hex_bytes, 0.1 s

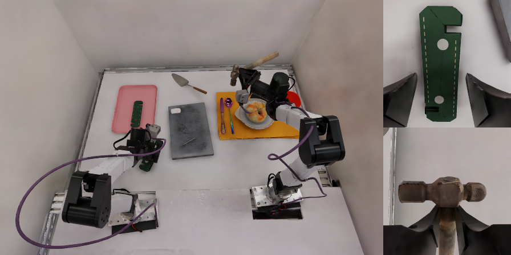R 196 680 648, -80 6 60, -1 -100 9, 20. L -208 921 376, 17 85 50, 95 0 -32, 71. Camera 954, -2 87 49, 100 2 0

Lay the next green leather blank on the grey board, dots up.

800800800800800800FFF7FD8068027F78017FD534
